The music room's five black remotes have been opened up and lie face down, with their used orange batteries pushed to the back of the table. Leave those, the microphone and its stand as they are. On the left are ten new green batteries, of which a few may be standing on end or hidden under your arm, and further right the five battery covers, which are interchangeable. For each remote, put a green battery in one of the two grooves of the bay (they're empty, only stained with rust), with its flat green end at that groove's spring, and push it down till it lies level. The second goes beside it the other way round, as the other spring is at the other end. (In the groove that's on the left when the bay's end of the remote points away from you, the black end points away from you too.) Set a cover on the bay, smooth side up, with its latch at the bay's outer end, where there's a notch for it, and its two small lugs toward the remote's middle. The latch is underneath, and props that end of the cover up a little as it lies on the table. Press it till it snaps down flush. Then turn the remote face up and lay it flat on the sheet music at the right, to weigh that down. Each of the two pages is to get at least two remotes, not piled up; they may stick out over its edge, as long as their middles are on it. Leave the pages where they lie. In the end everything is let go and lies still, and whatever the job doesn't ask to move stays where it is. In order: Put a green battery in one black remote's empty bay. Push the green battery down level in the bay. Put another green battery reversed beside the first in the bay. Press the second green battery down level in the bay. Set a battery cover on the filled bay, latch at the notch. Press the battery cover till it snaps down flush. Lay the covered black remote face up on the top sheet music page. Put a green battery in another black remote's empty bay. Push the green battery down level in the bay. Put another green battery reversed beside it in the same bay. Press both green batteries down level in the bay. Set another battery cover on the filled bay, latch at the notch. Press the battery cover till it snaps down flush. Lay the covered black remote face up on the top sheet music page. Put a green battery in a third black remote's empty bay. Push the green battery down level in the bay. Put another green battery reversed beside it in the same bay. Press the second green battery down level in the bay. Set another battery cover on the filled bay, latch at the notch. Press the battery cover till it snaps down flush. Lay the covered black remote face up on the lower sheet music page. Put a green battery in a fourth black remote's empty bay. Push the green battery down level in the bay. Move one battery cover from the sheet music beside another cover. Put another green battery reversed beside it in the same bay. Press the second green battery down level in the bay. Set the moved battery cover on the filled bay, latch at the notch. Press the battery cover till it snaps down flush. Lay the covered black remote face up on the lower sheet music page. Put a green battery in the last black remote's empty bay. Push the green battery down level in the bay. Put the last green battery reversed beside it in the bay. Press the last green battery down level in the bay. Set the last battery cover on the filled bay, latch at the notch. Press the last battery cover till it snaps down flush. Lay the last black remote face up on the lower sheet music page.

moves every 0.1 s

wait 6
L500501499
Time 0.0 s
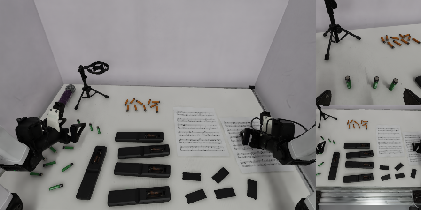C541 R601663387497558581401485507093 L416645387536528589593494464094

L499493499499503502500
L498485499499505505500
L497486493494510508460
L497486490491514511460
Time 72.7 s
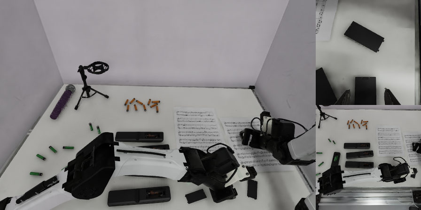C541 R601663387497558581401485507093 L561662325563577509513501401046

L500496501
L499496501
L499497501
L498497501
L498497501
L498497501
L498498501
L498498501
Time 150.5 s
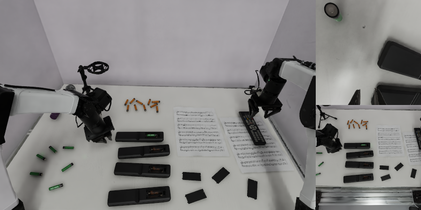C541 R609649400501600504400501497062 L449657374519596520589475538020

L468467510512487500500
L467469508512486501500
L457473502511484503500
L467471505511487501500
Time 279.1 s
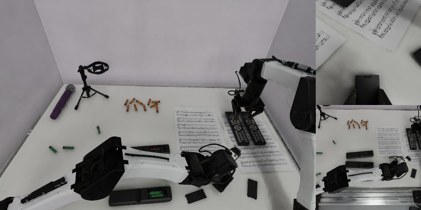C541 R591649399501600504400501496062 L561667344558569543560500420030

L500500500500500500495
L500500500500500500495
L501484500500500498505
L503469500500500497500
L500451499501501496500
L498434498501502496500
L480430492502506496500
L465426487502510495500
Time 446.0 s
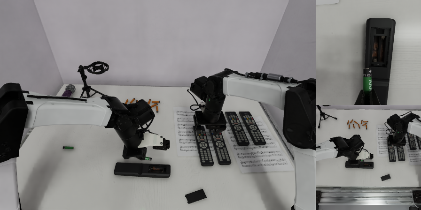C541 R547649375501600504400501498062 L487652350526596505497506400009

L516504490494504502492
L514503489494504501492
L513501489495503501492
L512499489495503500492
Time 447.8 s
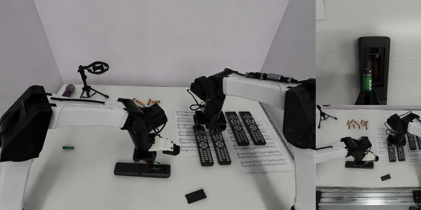C541 R547649375501600504400501498062 L494656348523597500492502400009

hold
L498502499
L499502501
L499502501
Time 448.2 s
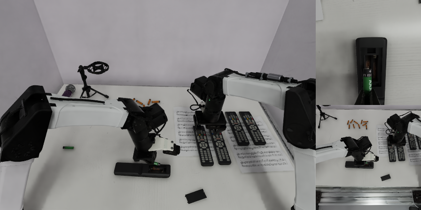C541 R547649375501600504400501498062 L494656347523597498492500400009

L499502501
L499502501
L499502501
L499502501
L499502501
L499501501
L499501501
L500502501
L500504501501501499492
L502507501
L503510501500501499492
L502512500
L501514499498501500492
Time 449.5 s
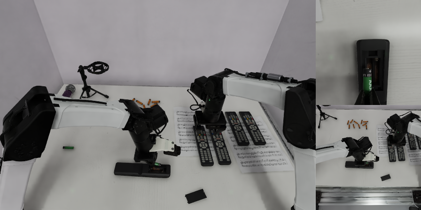C541 R547649375501600504400501498062 L495657348523597498492500400009

L502513499
L502512498
L502510498
L501508498
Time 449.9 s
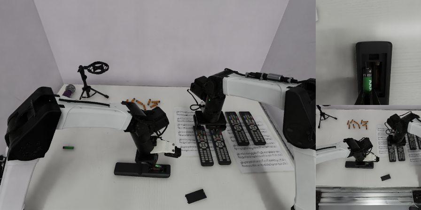C541 R547649375501600504400501498062 L496660348523597497492499400009

L500507498498501500492
L499507497
L499507497
L499504498
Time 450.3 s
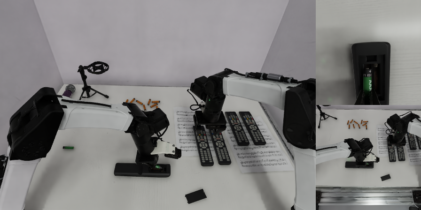C541 R547649375501600504400501498062 L496661348523597496491498400009

L500502498
hold
L500501498
hold
hold
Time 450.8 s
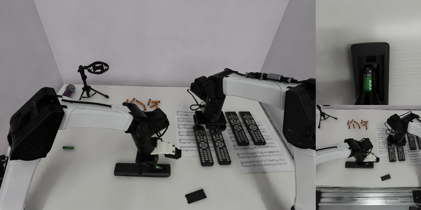C541 R547649375501600504400501498062 L496661347523597496491498400009

hold
hold
hold
hold
hold
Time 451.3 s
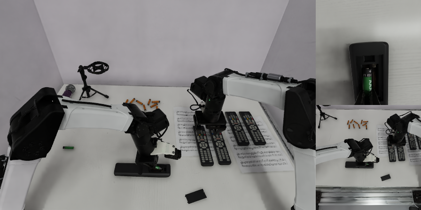C541 R547649375501600504400501498062 L496662347523597495491497400009

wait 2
L504499501500500498492
L508499501500500497492
L507499501500500497492
L505500501
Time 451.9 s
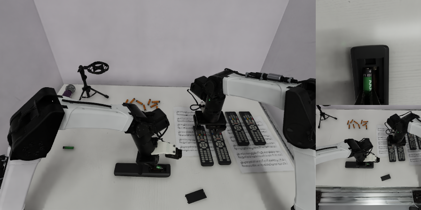C541 R547649375501600504400501498062 L497661347525597496490498400009

L503500501
L503500501
L503500500499499499514
L502500501500499499510
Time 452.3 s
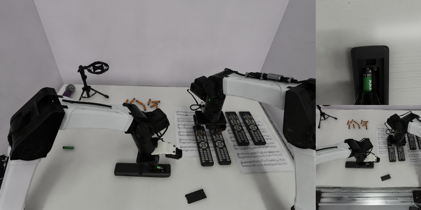C541 R547649375501600504400501498062 L497662347525597495490498401015

L502500501500499499509
hold
hold
hold
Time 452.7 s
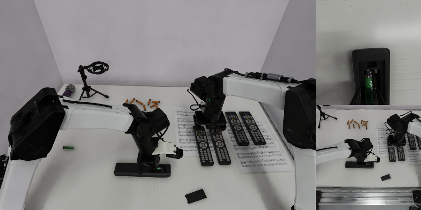C541 R547649375501600504400501498062 L498661347526596495490498400019

hold
L500496500
L501492501501499499500
L502481502502500496500
L504471503504500494500
L504470503504500494500
L504469502504500494500
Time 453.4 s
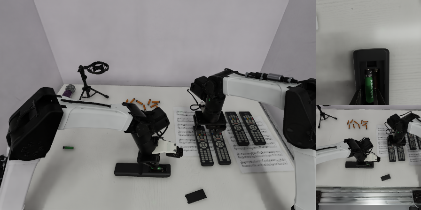C541 R547649375501600504400501498062 L498660348528596496491499400019

L503473502500489495500
L502478502496479496500
L502481501488459498482
L502482501483444499482
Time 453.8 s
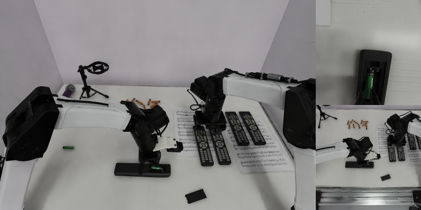C541 R547649375501600504400501498062 L499658348529596497512493401004

L502482501478432499492
L502482502476426499500
L502482502475423499500
L503482502475421500500
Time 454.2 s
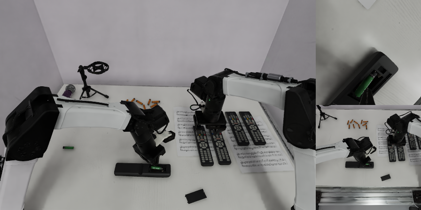C541 R547649375501600504400501498062 L499658347529596495570475433000

L502482502478431500500
L502482502482442499500
L501487503488460501500
L499492502493475502500
